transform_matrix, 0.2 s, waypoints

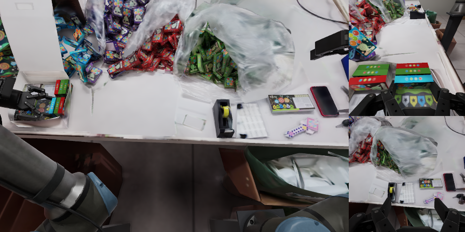R 378 -368 432, 47 -1 -88, -1 -100 1, 88. L 502 475 35, 3 -82 -57, -100 -3 -1, 74. Camera 75 5 747, 46 -4 -89, -5 -100 2
right matrix: 0.884 -0.011 0.467 0.378 -0.005 -1.000 -0.013 -0.368 0.467 0.009 -0.884 0.432; gripper: 0.088
left matrix: 0.003 -1.000 0.030 0.502 -0.567 -0.026 -0.823 0.475 0.823 -0.014 -0.567 0.035; gripper: 0.074

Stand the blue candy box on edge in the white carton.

left matrix: 0.004 -1.000 0.030 0.502 -0.565 -0.027 -0.825 0.473 0.825 -0.014 -0.565 0.034; gripper: 0.079
